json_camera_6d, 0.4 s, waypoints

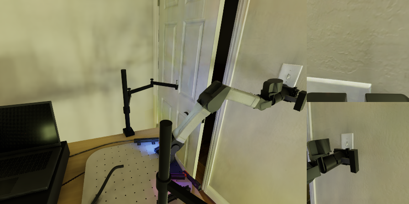R 702 -91 819, 89 -34 31, 16 86 49, 0. Camera 607, 0 -91 -42
{"arm": {"position": [0.702, -0.091, 0.819], "rotation": [0.435, 0.387, -0.813, 0.158, 0.856, 0.492], "gripper": 0.000}}

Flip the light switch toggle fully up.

{"arm": {"position": [0.699, -0.131, 0.800], "rotation": [0.436, 0.385, -0.813, 0.168, 0.853, 0.494], "gripper": 0.000}}
